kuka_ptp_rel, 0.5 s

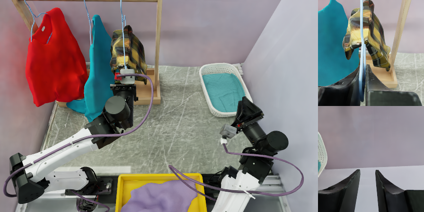R joints -36 23 37 -5 -62 -81, 223 -305 374, 90 43 8, -7 -4 100, 29. L joints -57 65 62 13 -58 11, 299 120 407, 100 3 9, 4 -100 -4, 4. Camera -173 29 974, 53 -4 -85, -2 -100 4

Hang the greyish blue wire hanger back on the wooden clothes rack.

R: GRIP(29.7)
L: PTP_REL {A1 10.31, A2 7.92, A3 5.58, A4 0.37, A5 10.37, A6 -2.51}
L: GRIP(0.0)
